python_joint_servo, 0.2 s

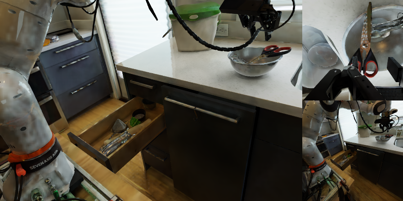R joints -11 36 -25 -73 25 126 -23, 724 -377 168, 35 -10 -93, 31 95 2, 53. Camera -72 -589 399, 59 62 -52, 65 -75 -14
arm.servo_j([-0.195, 0.634, -0.439, -1.270, 0.442, 2.204, -0.409])
arm.gripper.move(0.053)

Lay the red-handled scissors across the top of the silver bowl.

arm.servo_j([-0.189, 0.621, -0.444, -1.286, 0.440, 2.210, -0.403])
